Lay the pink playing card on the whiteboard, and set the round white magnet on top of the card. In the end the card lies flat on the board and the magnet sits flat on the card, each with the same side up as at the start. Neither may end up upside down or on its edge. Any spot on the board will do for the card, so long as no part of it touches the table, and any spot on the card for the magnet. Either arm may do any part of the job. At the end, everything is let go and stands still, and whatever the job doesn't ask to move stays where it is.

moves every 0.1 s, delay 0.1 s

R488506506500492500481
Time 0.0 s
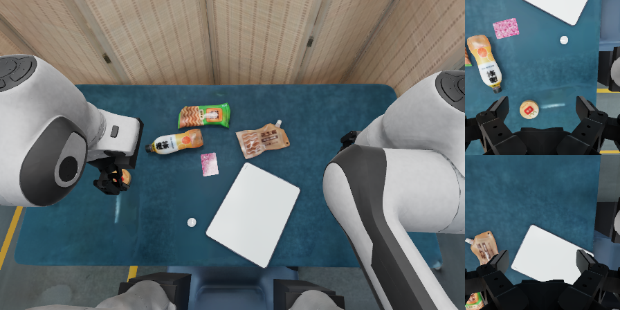C568 R558643294499600502497502400085e552560174 L435644301503600499494499400085e426559183

R475512512500484500481
R475512512500484500483
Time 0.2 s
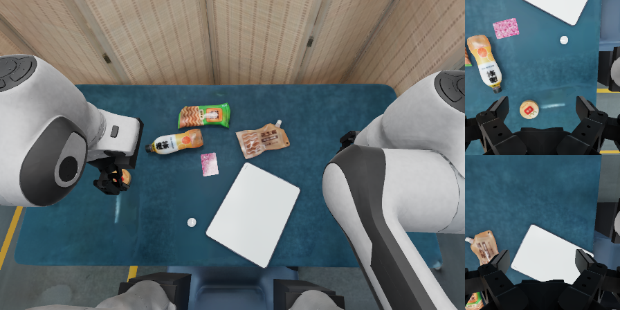C568 R557643295500600503500503400076e553560174 L435644301503600499494499400085e426559183

R469518515499483500500
R466523518498483500500
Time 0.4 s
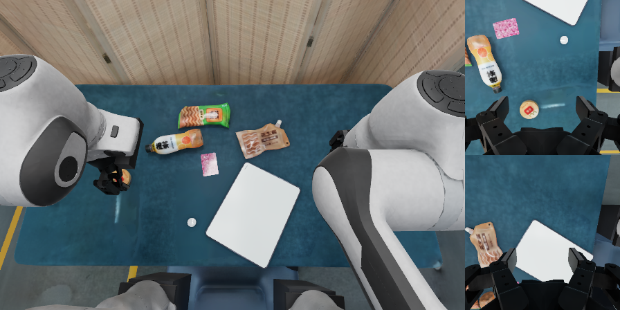C568 R553643296500600504507504400066e554560175 L435644301503600499494499400085e426559183

R461526521498481500500
R458528522498481500500
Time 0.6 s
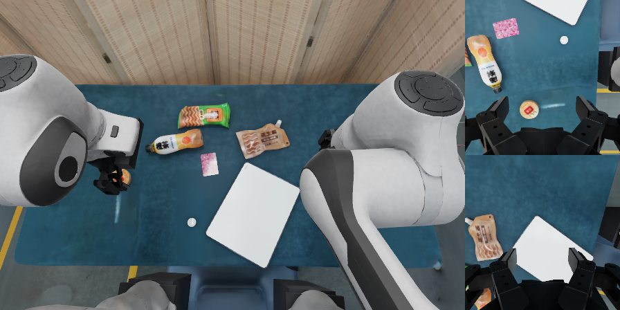C568 R548646298500600504517504401066e555558178 L435644301503600499494499400085e426559183

R457528523498480501500
R457526523497480501500
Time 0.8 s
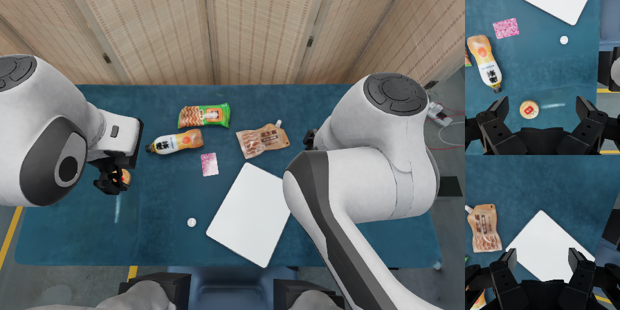C568 R542650301500600504526504404066e555556182 L435644301503600499494499400085e426559183

R458525524497480501500
R458525525497480501500
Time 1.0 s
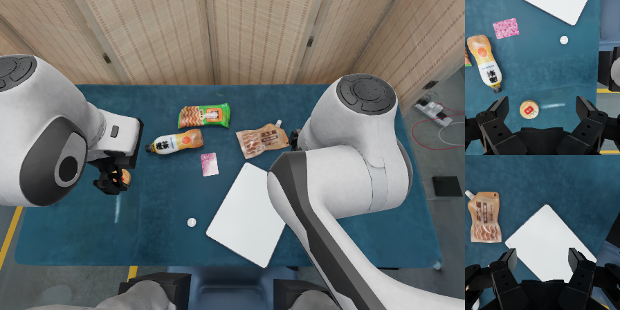C568 R535653303500600504536503407066e556555188 L435644301503600499494499400085e426559183

R457526525498481501500
R457528525498481501500
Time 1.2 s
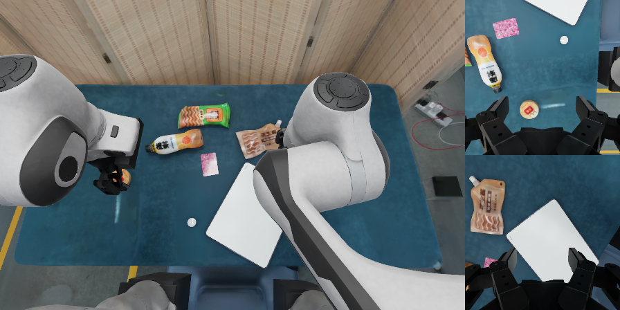C568 R530656306500600503545503411066e555553193 L435644301503600499494499400085e426559183

R457529524498480501500
R457529523497480501500
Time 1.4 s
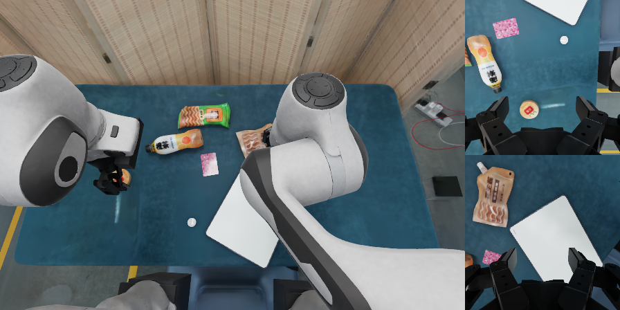C568 R524659309500600504553503415066e554552199 L435644301503600499494499400085e426559183

R458530523497480501500
R458531524498480500500
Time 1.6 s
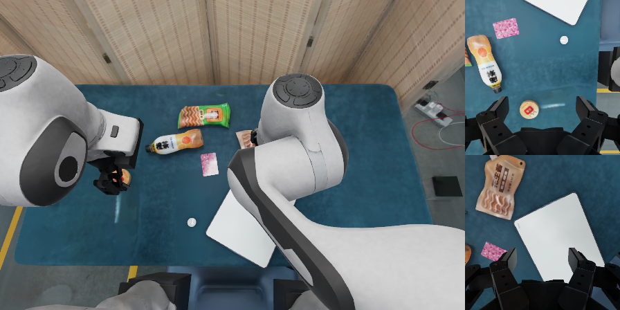C568 R518663311500600503561503421066e553552206 L435644301503600499494499400085e426559183

R458531524498480500500
R459533524498480500500
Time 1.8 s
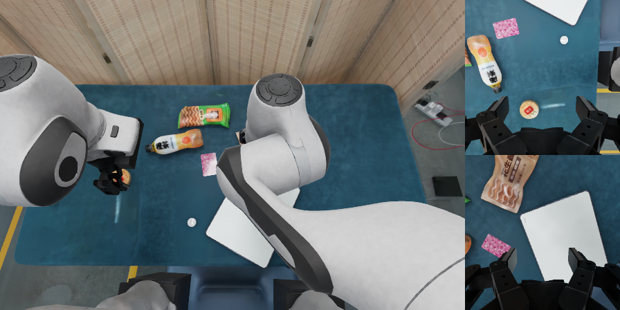C568 R511667314499600503568502427066e551552212 L435644301503600499494499400085e426559183

R461534523498480500500
R463535524498480499500
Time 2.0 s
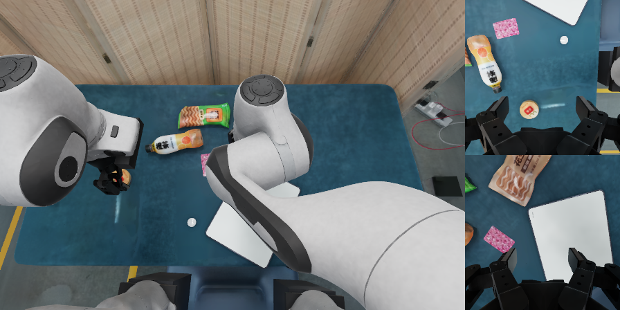C568 R505671316499600502575502434066e548552218 L435644301503600499494499400085e426559183

R464536524499480499500
R464537524499480499500
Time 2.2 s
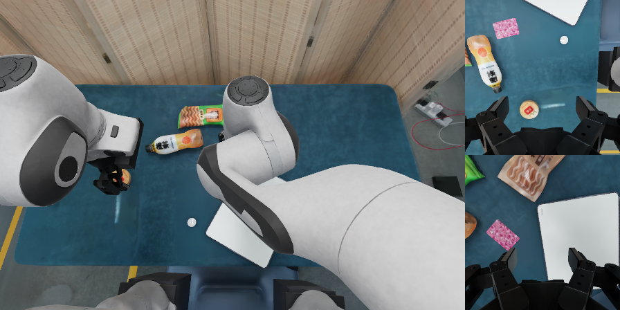C568 R500675318498600501581502441066e546553225 L435644301503600499494499400085e426559183

R464538523499480499500
R466540522499479499500
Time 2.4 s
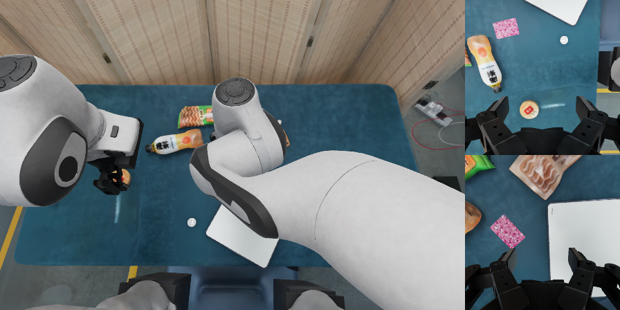C568 R496678320498600501585502447066e544554230 L435644301503600499494499400085e426559183

R467542521499479499500
R468542521499479499500
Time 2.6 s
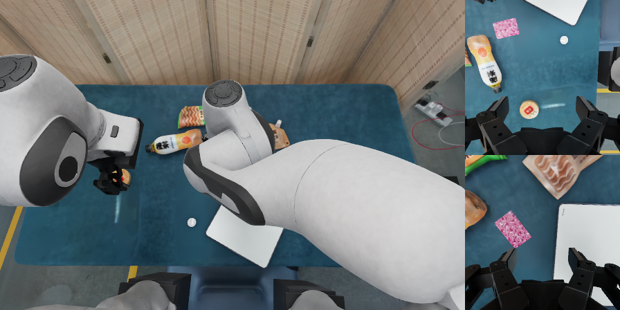C568 R490684323499600501591501458066e541557237 L435644301503600499494499400085e426559183

R469545520500479499500
R471546519500479499500
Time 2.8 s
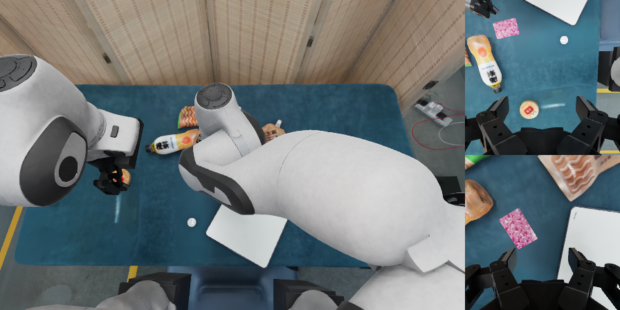C568 R485690325499600500595501467066e538560243 L435644301503600499494499400085e426559183

R472548518500480499500
R477547515499480499500
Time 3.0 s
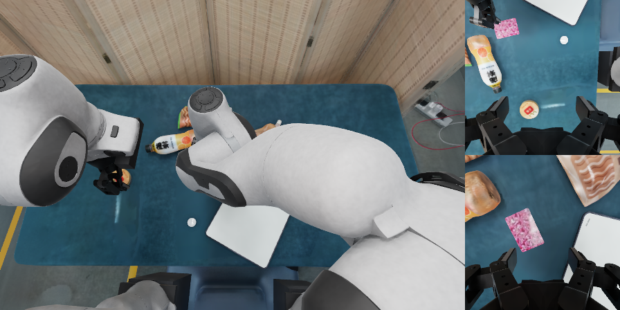C568 R481696327500600501597501477066e536563249 L435644301503600499494499400085e426559183

R481544513499482500500
R485539512499484500500
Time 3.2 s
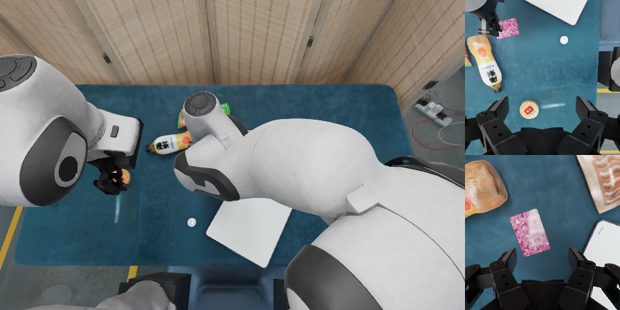C568 R478702328500600500599500486066e533567254 L435644301503600499494499400085e426559183

R488533510500486500500
R491526508500488500500
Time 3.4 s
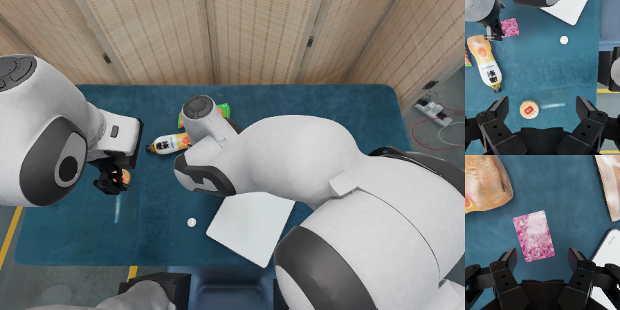C568 R476707329500600500600500493066e532570258 L435644301503600499494499400085e426559183

R492521506500488500500
R494518505500489500500
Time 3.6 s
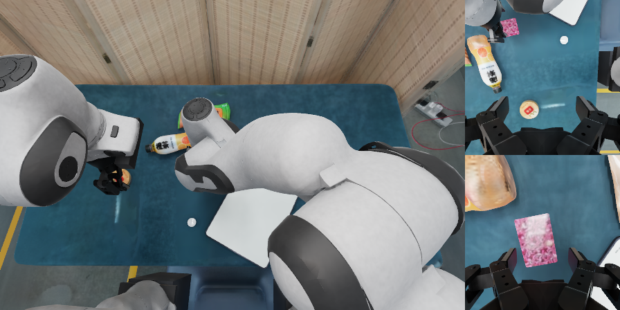C568 R475711330500600499600500498066e531572260 L435644301503600499494499400085e426559183

R495516504501489500500
R496516504501489500500
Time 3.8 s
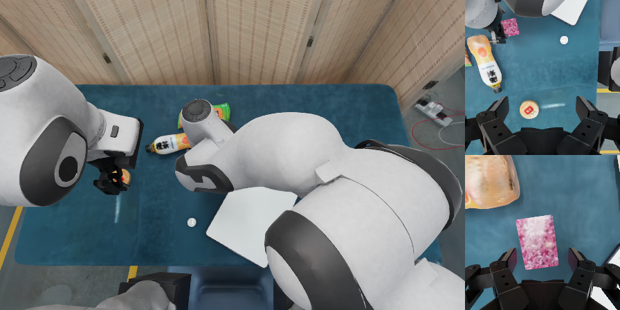C568 R475713330500600499600500503066e530574262 L435644301503600499494499400085e426559183

R496516504500489500500
R496516503500490500500
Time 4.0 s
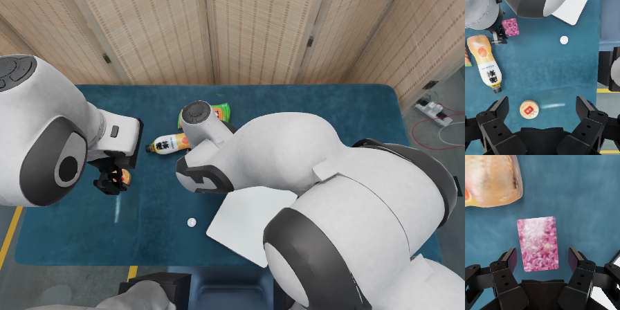C568 R475714330500600500600500508066e530575262 L435644301503600499494499400085e426559183

R496515504500491500500
R497512504500494500500
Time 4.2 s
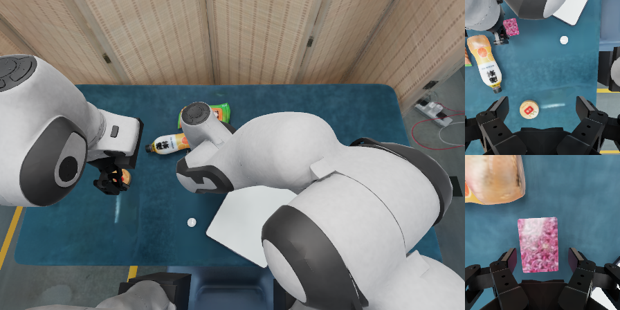C568 R474715330501600500599499512066e530575263 L435644301503600499494499400085e426559183

R497509504500495501500
R498507503500497501500
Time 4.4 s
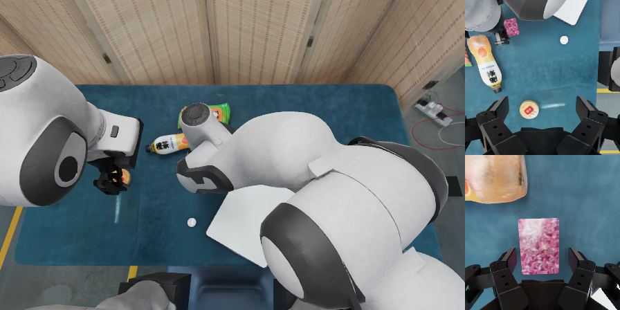C568 R474716330501600500599499514066e530576264 L435644301503600499494499400085e426559183

R498506503
R498506503
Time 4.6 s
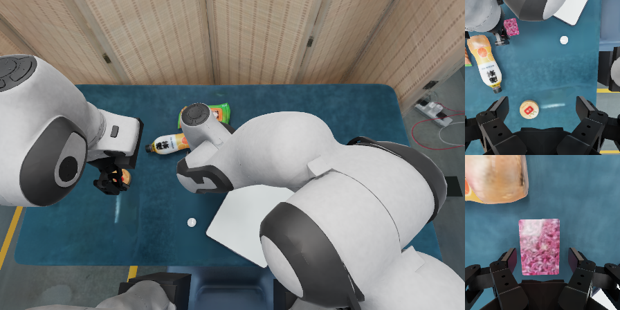C568 R474716331501600500599499514066e530576264 L435644301503600499494499400085e426559183

R498506503
R499505502
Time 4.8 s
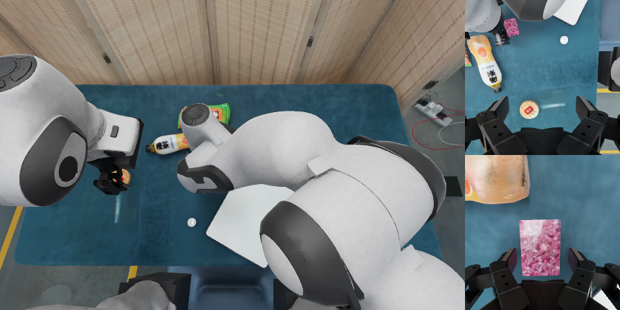C568 R474717331500600500599500515066e530576264 L435644301503600499494499400085e426559183

R500503501
hold
